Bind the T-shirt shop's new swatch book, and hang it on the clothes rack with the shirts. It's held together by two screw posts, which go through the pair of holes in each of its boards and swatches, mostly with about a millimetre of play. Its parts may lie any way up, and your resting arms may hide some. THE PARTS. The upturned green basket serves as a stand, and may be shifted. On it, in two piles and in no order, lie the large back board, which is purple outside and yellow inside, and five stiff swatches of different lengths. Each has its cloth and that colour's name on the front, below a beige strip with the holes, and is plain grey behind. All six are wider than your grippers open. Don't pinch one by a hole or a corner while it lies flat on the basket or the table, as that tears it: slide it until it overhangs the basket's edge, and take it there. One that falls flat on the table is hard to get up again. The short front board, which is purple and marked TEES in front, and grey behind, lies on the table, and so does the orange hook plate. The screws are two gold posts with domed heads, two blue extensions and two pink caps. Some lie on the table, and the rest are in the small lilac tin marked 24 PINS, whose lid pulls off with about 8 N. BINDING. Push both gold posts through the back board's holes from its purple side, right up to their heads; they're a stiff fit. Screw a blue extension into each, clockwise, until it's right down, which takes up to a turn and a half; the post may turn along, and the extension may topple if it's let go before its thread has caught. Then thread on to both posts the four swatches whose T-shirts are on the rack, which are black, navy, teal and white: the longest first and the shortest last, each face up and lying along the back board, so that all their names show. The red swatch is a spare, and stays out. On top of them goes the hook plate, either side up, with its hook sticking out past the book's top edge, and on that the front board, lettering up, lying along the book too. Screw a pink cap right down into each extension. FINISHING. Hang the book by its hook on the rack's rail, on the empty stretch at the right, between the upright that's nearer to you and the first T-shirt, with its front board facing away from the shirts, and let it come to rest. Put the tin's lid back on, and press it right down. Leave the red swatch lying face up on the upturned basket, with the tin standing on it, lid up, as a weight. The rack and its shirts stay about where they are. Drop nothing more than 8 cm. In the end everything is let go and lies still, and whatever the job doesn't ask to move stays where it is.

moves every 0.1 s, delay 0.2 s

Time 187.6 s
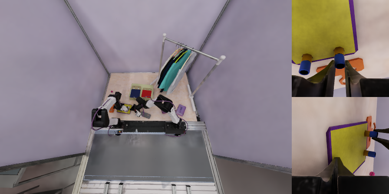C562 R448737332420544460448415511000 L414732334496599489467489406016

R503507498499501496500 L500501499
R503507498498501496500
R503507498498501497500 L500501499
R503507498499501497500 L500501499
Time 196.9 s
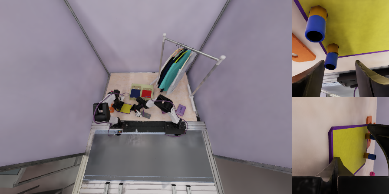C562 R448737332420544459448415512000 L413733332494599491596503473050

R502507498499501497500 L495494530515419504500
R502507498499501497500 L494493529515419504500
R502507498499501497500 L494493527515419505500
R502507498499501497500 L493493525515418505500
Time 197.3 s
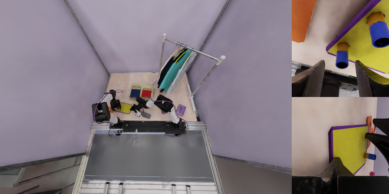C562 R448737332420544459448415512000 L414734332496599490587508548050

R503507498499501497500 L494494520514418505500
R502507498499501497500 L494495516512419504500
R503507498499501497500 L494495515512423504500
R502507498499501497500 L494495515511427504500
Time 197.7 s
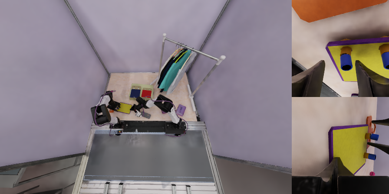C562 R448737332420544459448415512000 L414733333497600493528507596050

R502507498499501497500 L493495515511440504500
R502507498499501497500 L492495516510451504500
R502507498499501497500 L492495516509468503500
R502507498499501497500 L492495516508481503500
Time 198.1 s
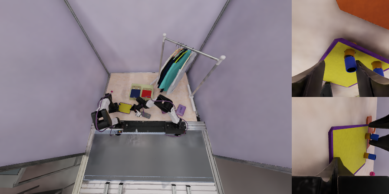C562 R448737332420544459448415512000 L414733333497600495464504593050

R502507498499501497500 L493495515507491503500
R502507498499501497500 L493495514507496503500
R502507498499501497500 L493495514507498503500
R503507498499501497500 L493495513507499503500
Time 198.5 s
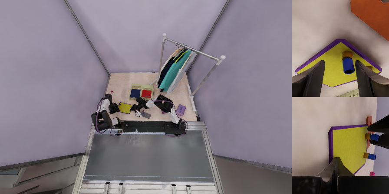C562 R448737332420544459448415512000 L414733333497600495445503584050

R502507498499501497500 L494495513507500503500
R502507498499501497500 L494496512506500502500
R502507498499501497500 L495497509504500502500
R502507498499501497500 L496498506
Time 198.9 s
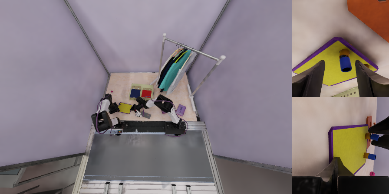C562 R448737332420544459448415512000 L413732335496600498444499583050

R502507498499501497500 L498498504
R502507498499501497500 L498499503
R503507498499501497500 L499499502
R502507498499501497500 L499499501
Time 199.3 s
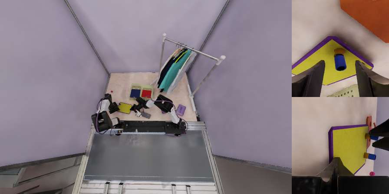C562 R448737332420544459448415512000 L413732336495600501444497583050

R503507498499501497500
R502507498499501497500
R502507498499501497500
R503507498499501497500
R503507498499501497500
R502507498499501497500
R502507498499501497500
R502507498499501497500
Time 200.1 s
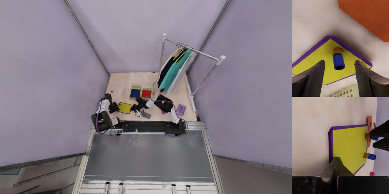C562 R448737332420544459448415512000 L413732337495600501444496583050

R503507498499501497500
R503507498499501497500 L501500497497500499500
R502507498499501497500 L502500494494499498500
R502507498499501497500 L502499492489498496486
R502507498499501497500 L502499489485497494486
R502507498499501497500 L501499491484497494486
R503507498499501497500 L501500493485496494495
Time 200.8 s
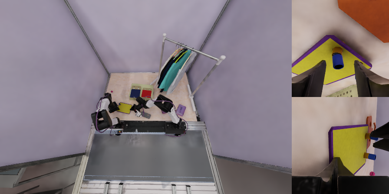C562 R448737332420544459448415512000 L412731337496600496444501583042

R502507498499501497500 L501500494488496495500
R502507498499501497500 L501500494490496496500
R502507498499501497500 L502499493493497497500
R502507498499501497500 L503499492495497498500
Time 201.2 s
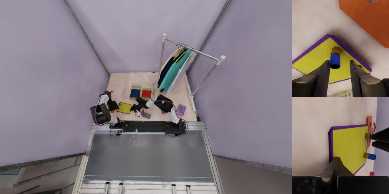C562 R448737332420544459448415512000 L412732338500599485443513581033

R502507498499501497500 L503499492496497498467
R502507498499501497500 L503499493497498499467
R502507498499501497500 L502500494498498499480
R503507498499501497500 L502500495498498499485
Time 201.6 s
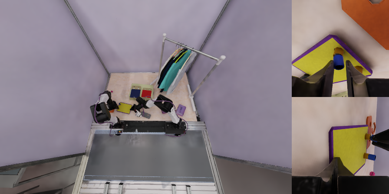C562 R448737332420544460448415512000 L412731337501598481442516580018

R503507498499501497500 L502500495498498499485
R502507498499501497500 L502500496498499499485
R502507498499501497500 L502499496
R502507498499501497500 L502498497499500499490
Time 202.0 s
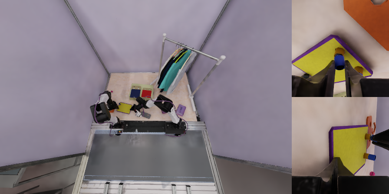C562 R448737332420544460448415512000 L412731337502598481441516579016

R503507498499501497500 L501499499504500501490
R503507498499501497500 L500499502509501503490
R503507498499501497500 L500499502513501504490
R502507498499501497500 L500500502515501505490
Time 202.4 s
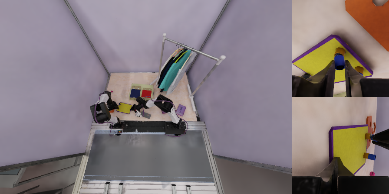C562 R448737332420544459448415512000 L412731336502598481441516579016

R503507498499501496500 L500501502514501505490
R503507498499501496500 L500502502513502505490
R503507498499501496500 L500503502510502504490
R503507498499501496500 L500504502508502503490
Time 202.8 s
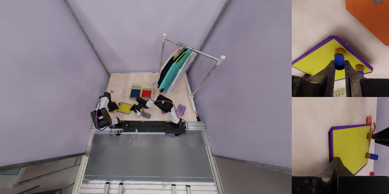C562 R448737332420544459448415512000 L412730335498600492440505580016

R502507498499501496500 L499504503505502502490
R503507498499501496500 L499504503504502502490
R503507498499501496500 L499504503503502501490
R503507498499501496500 L499504503503502501490
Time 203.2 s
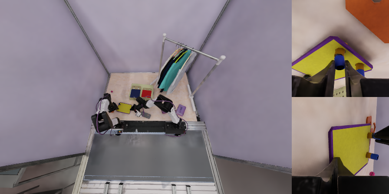C562 R448737332420544459448415511000 L412730335496600498440499580016

R503507498499501496500 L499504503503502501490
R503507498499501496500 L499503503503502501490
R503507498499501496500 L500501503503502501490
R503507498499501496500 L500500503
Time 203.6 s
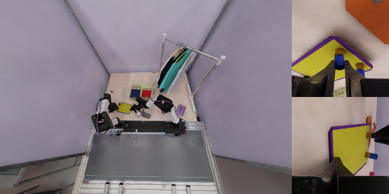C562 R448737332420544459448415511000 L412730335496600499440499580016

R503507498499501496500 L500500503
R502507498499501497500 L500500503
R502507498499501497500
R503507498499501496500
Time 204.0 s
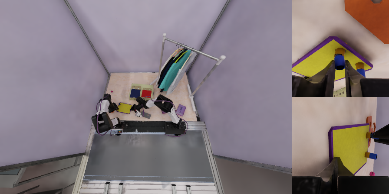C562 R448737332420544459448415512000 L412731335495600500441497581016

R502507498499501496500
R502507498499501496500
R502507498499501497500 L501500499497499499490
R503507498499501496500 L501501497494499498490
R502507498499501497500 L501501498490499496490
R502507498499501497500 L500500500487498495490
R502507498499501496500 L499499502488498496490
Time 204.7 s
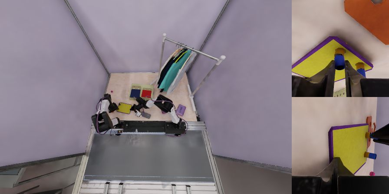C562 R448737332420544459448415512000 L412731335496600498441499581016

R502507498499501497500 L500500502490498496490
R502507498499501497500 L500500500494499498521
R502507498499501497500 L500500499496499499521
R503507498499501497500 L500500499498499499519
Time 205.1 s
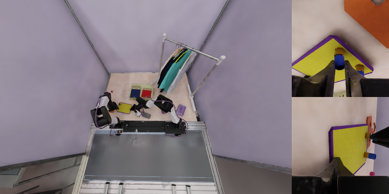C562 R448737332420544459448415512000 L412731336499599489442509581016

R502507498499501497500 L500498499
R502507498499501497500 L500498498
R502507498499501497500 L501498498
R502507498499501497500 L501498499
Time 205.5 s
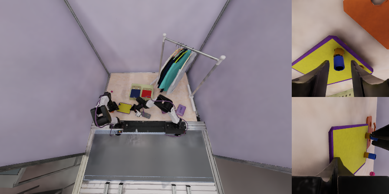C562 R448737332420544459448415512000 L412732336500599488442510581036

R503507498499501497500 L501497498497510497500
R502507498499501497500 L501497497496521495500
R502507498499501497500 L500498499496537492500
R502507498499501496500 L499499499496548490500
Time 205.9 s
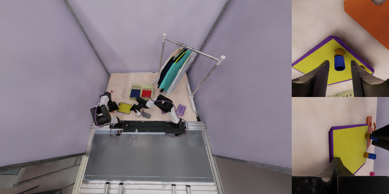C562 R448737332420544459448415512000 L412732336500599486445512582036

R502507498499501497500 L499499500496554489500
R502507498499501497500 L499498500497557488500
R502507498499501497500 L500498499499556489500
R503507498499501497500 L501498499500555489500
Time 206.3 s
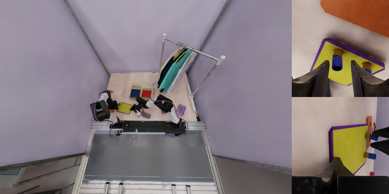C562 R448737332420544459448415512000 L411732337502598481483519597036

R502507498499501497500 L502498499501550490500
R502507498499501496500 L502499501501545491500
R502507498499501497500 L502499500501531493500
R502507498499501497500 L502499500501519495500
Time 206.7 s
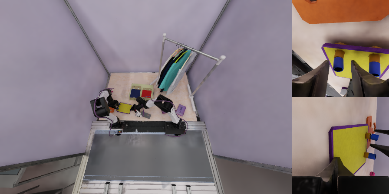C562 R448737332420544459448415512000 L411732337502598479532519593036

R502507498499501497500 L502499501501510497464
R502507498499501497500 L502499502501506498464
R502507498499501497500 L502499503501504499477
R502507498499501497500 L502499502501503499485
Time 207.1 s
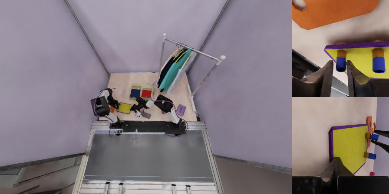C562 R448737332420544459448415512000 L411732337502598478550518585019

R502507498499501497500 L502499502501502499485
R502507498499501497500 L502499502501501499485
R502507498499501497500 L502499502501491501490
R502507498499501497500 L502499502500482503490
